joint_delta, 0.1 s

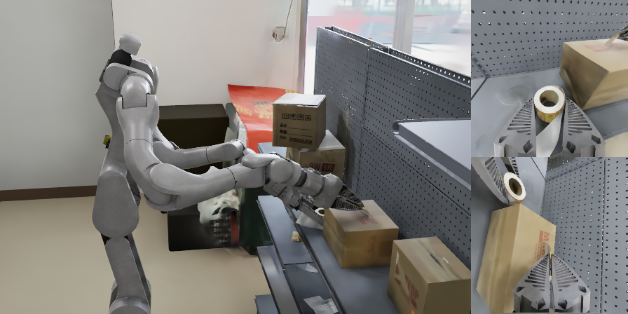R joints -67 -62 -15 -116 -30 -18 32, 542 -290 164, 85 18 -50, 49 11 87, 2. L joints 68 -20 26 -96 8 52 15, 492 -100 31, 78 -20 -59, -24 -97 0, 76. Base. Camera -40 -1731 875, 13 93 -34, 99 -13 0

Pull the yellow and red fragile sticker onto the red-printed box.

R500500500500500500500538 L500500500500500500500522 B500500500
